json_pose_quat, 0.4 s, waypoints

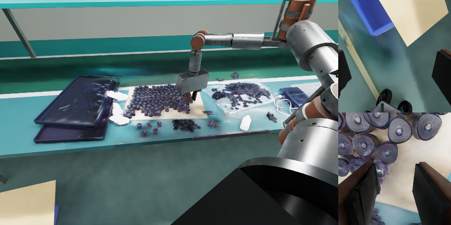R 606 -524 65, 0 0 -100, -21 -98 0, 28. L 563 459 -34, 24 2 -97, 64 -76 15, 72. Base. Head -35 43. Camera 138 -45 582, 59 -43 -68, -58 -81 0
{"right": {"position": [0.606, -0.524, 0.065], "rotation": [0.001, 0.994, -0.106, -0.001], "gripper": 0.028}, "left": {"position": [0.563, 0.459, -0.034], "rotation": [0.035, 0.930, 0.348, 0.115], "gripper": 0.072}, "base": [0.000, 0.000, 0.000], "head": [-0.619, 0.750]}

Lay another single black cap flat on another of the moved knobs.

{"right": {"position": [0.529, -0.649, 0.061], "rotation": [0.002, 0.997, -0.075, -0.001]}, "left": {"position": [0.563, 0.459, -0.035]}, "base": [0.000, 0.000, -0.001], "head": [-0.616, 0.750]}
